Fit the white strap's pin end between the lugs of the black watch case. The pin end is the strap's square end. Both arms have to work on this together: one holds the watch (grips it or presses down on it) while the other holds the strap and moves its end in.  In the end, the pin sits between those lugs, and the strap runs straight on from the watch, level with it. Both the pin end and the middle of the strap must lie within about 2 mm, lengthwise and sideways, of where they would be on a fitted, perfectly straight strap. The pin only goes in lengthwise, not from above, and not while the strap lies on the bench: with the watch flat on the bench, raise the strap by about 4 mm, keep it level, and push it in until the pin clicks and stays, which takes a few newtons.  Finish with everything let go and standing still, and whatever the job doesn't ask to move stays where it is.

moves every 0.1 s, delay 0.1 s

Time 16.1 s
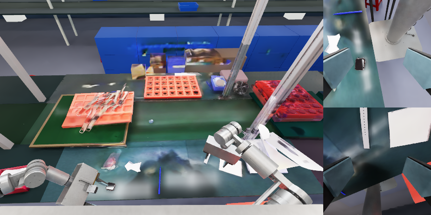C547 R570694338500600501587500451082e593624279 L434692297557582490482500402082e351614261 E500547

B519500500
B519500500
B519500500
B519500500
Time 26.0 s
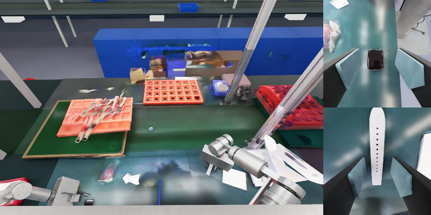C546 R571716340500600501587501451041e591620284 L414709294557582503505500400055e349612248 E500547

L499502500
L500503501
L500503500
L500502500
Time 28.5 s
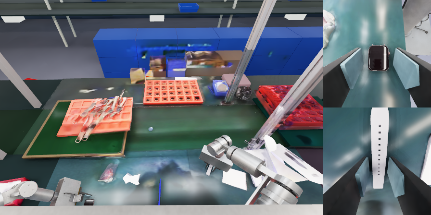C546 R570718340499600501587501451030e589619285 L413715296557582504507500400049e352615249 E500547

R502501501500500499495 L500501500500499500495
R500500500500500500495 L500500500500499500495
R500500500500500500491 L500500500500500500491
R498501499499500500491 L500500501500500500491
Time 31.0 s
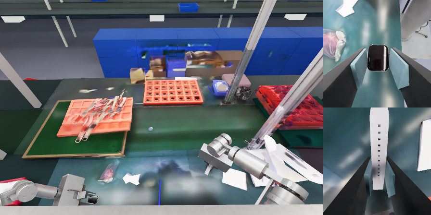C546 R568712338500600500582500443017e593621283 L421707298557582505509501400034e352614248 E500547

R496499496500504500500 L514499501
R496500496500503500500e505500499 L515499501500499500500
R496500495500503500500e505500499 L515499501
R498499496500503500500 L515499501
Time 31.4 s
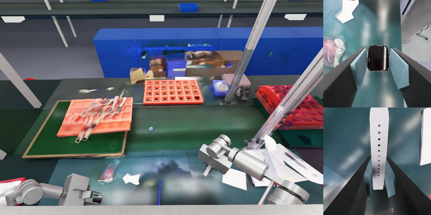C546 R566712337500600501579500438017e594621282 L427707298557582506510501400034e355617248 E500547

R496499496500503500500 L515500501
R497500497 L512500500
R497500496500502500500 L512499501
R497500496500504500500 L513499501
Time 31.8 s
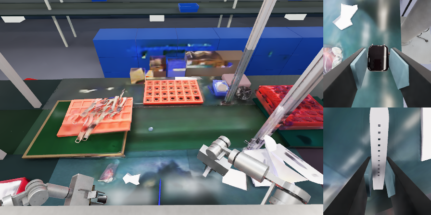C546 R566712335500600501576500435017e594622281 L432707298556582506510500400034e358620248 E500547

R496500496500504500500 L515500501500499500500
R496500495500503501500 L515500501
R496500495500503501500 L515499501
R495500495500503500500 L514499501
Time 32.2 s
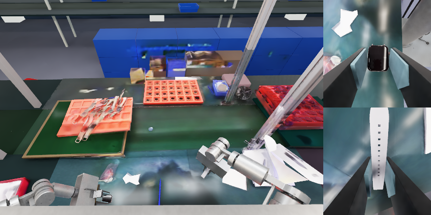C546 R564712333499600501573501431017e594623280 L438707298556582506510500401034e362623247 E500547

R496500496500503500500 L515500501
R497500497500503500500 L512500501
R497500496500503500500 L512500501500499499500
R496500496500503500500 L513500501
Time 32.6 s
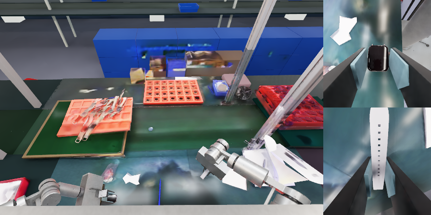C546 R563712332500600501569501428017e594624279 L444707299557582507511501401034e366625248 E500547

R496500496500503500500e503499501 L515500501
R495500496500503500500e503499501 L515500501
R497500496500503500500 L515499501
R496500496500503500500 L514499501
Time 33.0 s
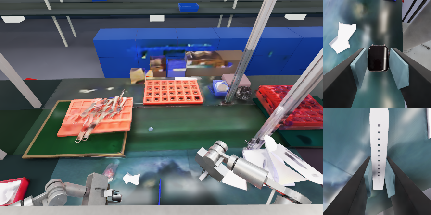C546 R561712330500600501566501425017e594624278 L450707300557582507511500401034e370628248 E500547

R496500496500503500500 L515500502500499500500
R497499496500503500500 L512500501
R497500496500503500500 L512499501
R496500496500503500500 L513500501
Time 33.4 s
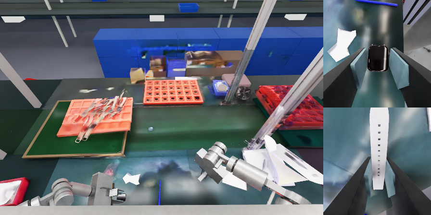C546 R560712328500600501562500422017e594625277 L455707300557582507512500401034e375630248 E500547

R496500496500503500500 L515500501
R496500496500503500500 L515500501
R496500495500503500500 L515499501500499500500
R496500495500503501500 L514499501
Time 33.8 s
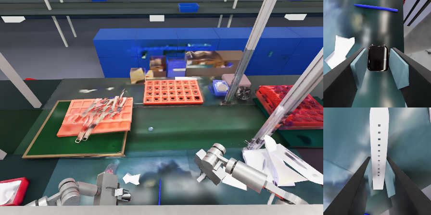C546 R558712327500600501559500419017e593625276 L461707301557582508513500401034e379632248 E500547

R496500495500504501500e503500500 L515500501
R497500497500503500500e502499502 L512500501
R498500497500502499500 L512499501
R496499496500503500500 L513500501
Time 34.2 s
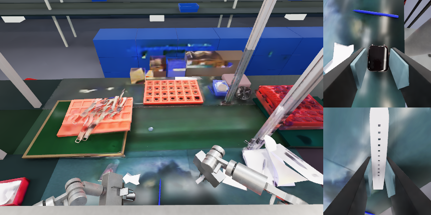C546 R557712325500600501555501416017e594626275 L466707301557582508513500401034e384633249 E500547

R496500496500503500500 L515500501500499500500
R496500496500503500500 L515500501
R496500495500503500500 L515499501
R496500495499503500500 L514499501
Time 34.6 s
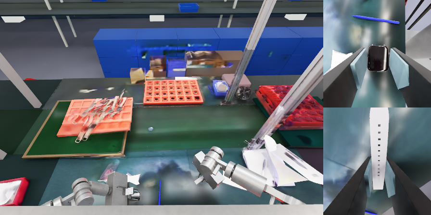C546 R555712323500600501551501414017e593626274 L472707302556582508514500401034e389635249 E500547

R496500496499504500500 L514500501
R496500497500503500500 L512500501
R497500497500502500500e504500500 L512499501500499500500e513503496
R497500496500503500500e504500500 L513499501e515503496
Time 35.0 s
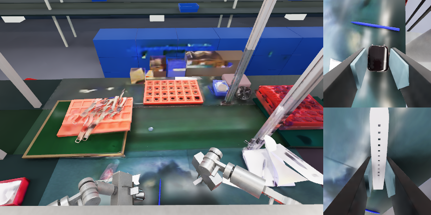C546 R553712321500600500547500412017e592626273 L477707302556582509514501401034e395636250 E500547

R498499496500503500500 L515500501
R496499495500503500500 L515500501
R496500495500504500500 L515499501
R496500496500504500500 L515499501500499499500
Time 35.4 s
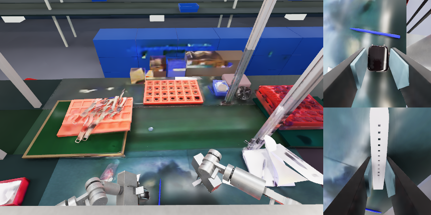C546 R552712320500600500542500409017e592627273 L483707303556582509515500401034e400636250 E500547

R496500496500503500500 L515500501
R497500496 L511500501
R497500496500503500500 L511500501
R496500496500504500500 L513499501e516501498
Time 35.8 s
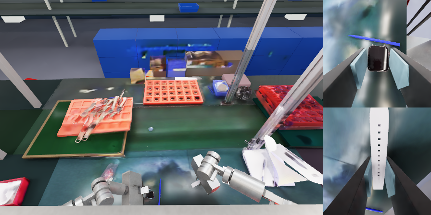C546 R551712319500600500538500408017e592627272 L488707303557582509516500401034e405637250 E500547

R495500496500503501500e503499501 L515499501e517500498
R496500495500503501500e504499502 L515499502
R498500496500503500500 L515500501500499500500
R496500496500503500500 L515500501
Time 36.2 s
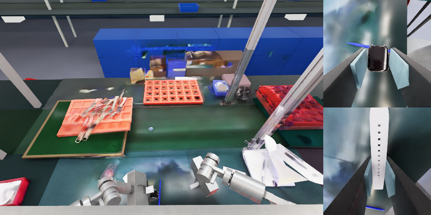C546 R549712317500600500534500406017e592627271 L494707303556582509516500401034e411637250 E500547

R496500496500503500500 L515499501
R497500496500503500500 L511499501
R496500496500503500500 L512500501
R496500496500503500500 L514500501
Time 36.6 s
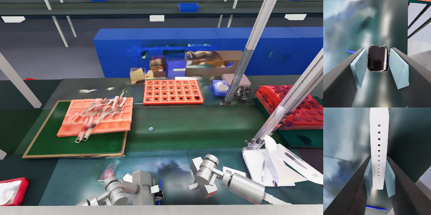C546 R548712315500600500530500404017e591628270 L500707304556582509517500401034e416636251 E500547

R496500496500503500500 L515500501500499500500
R496500496500503500500e502499502 L514500501e507498507
R496500495500503500500e502499502 L514500501e506497508
R498500497500503500500 L513500502
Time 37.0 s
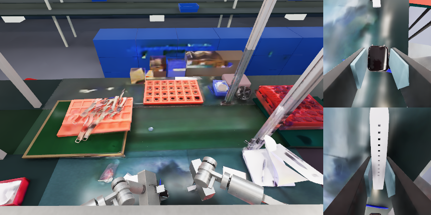C546 R546712313500600500525500403017e591628270 L506707304556582510517500402034e420635253 E500547

R497500496500503500500 L513500501
R497500496500503500500 L512500501
R496500496 L511501501
R496501497500502500500 L509502501
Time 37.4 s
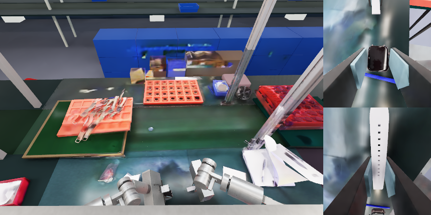C546 R545712312500600500521500402017e590628269 L511708305556582510517500402034e424634255 E500547

R496501498 L508502500500499500500
R496501498e501498504 L508502500
R497501498500501500500e502498504 L507502501e501498507
R499501499 L506502501e500498508
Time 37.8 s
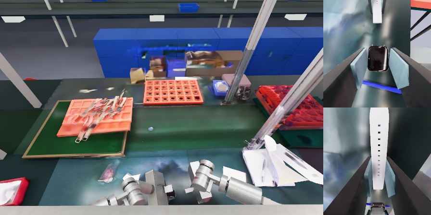C546 R543713310500600500520500402017e590628269 L514709305556582510519500402034e427633256 E500547

R498501498500501500500 L505502501
R498500498 L505501500
R498500499500501500500 L504501500
R499500499 L504501501
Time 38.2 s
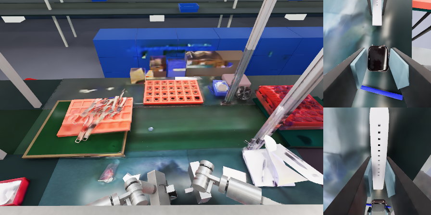C546 R543713310500600500518500402017e590628269 L516710305556582510518500402034e428632258 E500547

R498500498 L504501501
R498501499 L503501500
R498501499e502498506 L501502500
R498501499e503497506 L501502500
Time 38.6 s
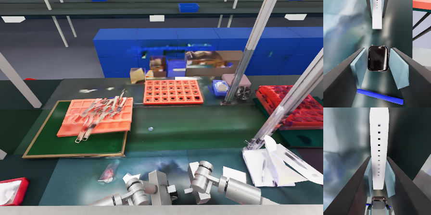C546 R542714309500600500518500402017e589628269 L517710305556582510518500402034e430632258 E500547

R499501501 L500503500
R498501500 L500503500
R498501499 L501502501
R497501499 L501502500
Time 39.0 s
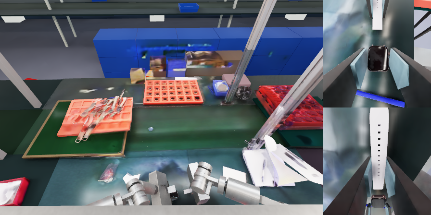C546 R541714310500600500518500402017e589627271 L517711305556582510518500402034e430632259 E500547

R497501500 L501503500
R497501499 L500502500
R497500499 L500501500
R498500500e502497505
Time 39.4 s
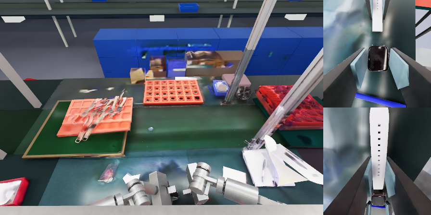C546 R540714309500600500518500402017e589627271 L517712305556582510518500402034e430631259 E500547

Re503498506
hold
hold
hold
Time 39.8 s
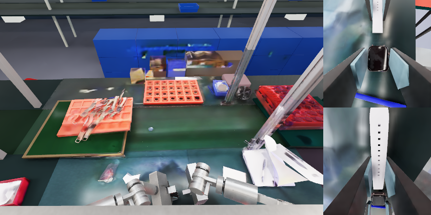C546 R540715309500600500518500402017e588627272 L517712305556582510518500402034e430631259 E500547

R498501499500501500500 L500501500
R497501499
R497501499 L500501500
R498501499 L500501500
R497501499 L500502500
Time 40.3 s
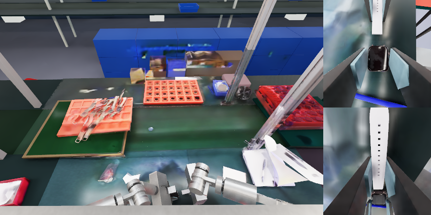C546 R539715309500600500517500401017e588626272 L517713305556582510518500402034e431631259 E500547

R497502499
R497502499
R498501499e501498505 L500501500
R498501499e502497506
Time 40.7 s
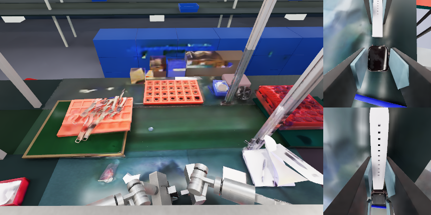C546 R538716308500600500517500401017e587626272 L517713305556582510518500402034e431631259 E500547

R499501500 L500501500
R498501499500501500500 L500502500
R498501499
R498501499
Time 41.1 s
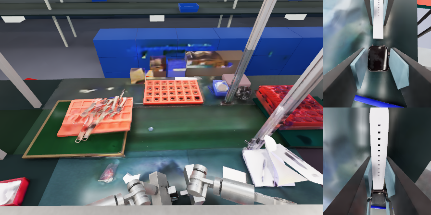C546 R537716308500600501516501401017e587626273 L517714305556582510518500402034e431631259 E500547

R498501499 L500501500
hold
hold
hold
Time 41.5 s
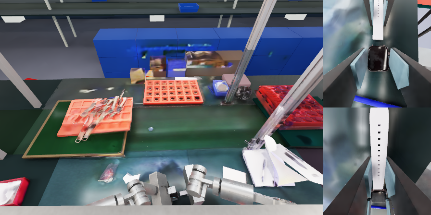C546 R537716308500600501516501401017e586626273 L517714305556582510518500402034e431631259 E500547

hold
R499501500
R498501500
R497501499
R497502499
R497501499
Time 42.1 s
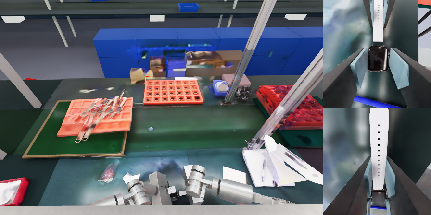C546 R536717308500600501516501401017e585626273 L517714305556582510518500402034e431631259 E500547

R497500499
R497500499
R496500500e500497506
R496501500e500496507
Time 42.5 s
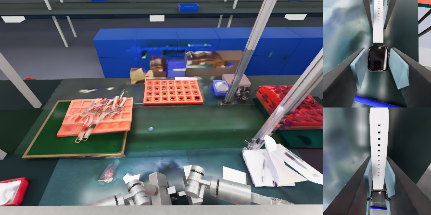C546 R535718307501600500516500401017e584625273 L517714305556582510518500402034e431631259 E500547

R498501501
R497500499
R496500499
R495500499
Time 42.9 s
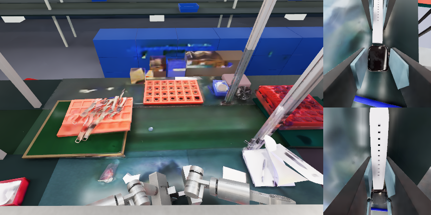C546 R535718308502600501516500401017e584624275 L517714305556582510518500402034e431631259 E500547

R495499499
R495499499
R496500499
R497500500e501498505
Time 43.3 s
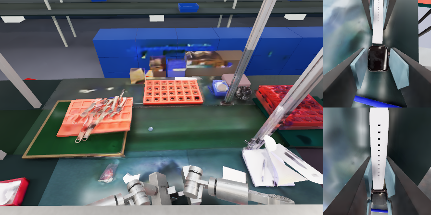C546 R535718308503600501515500401017e583624275 L517714305556582510518500402034e431631259 E500547

R497499500e502498505
R498499500
R497499499
R497499499
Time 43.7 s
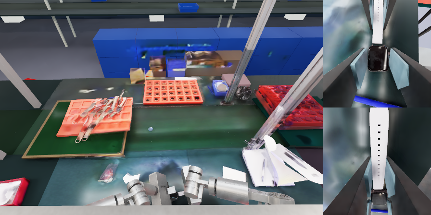C546 R535718308502600501515500401017e584624276 L517714305556582510518500402034e431631259 E500547

R497500499
R497500499
R497499499
R497499500
R497500500
R497500499
R497499499
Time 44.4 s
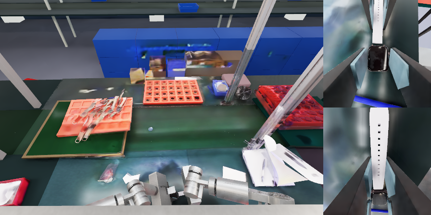C546 R535718308502600501515500401017e584624276 L517715305556582510519500402034e431631259 E500547

R497499499
R498499499
R498498499
R498497499
R498497499
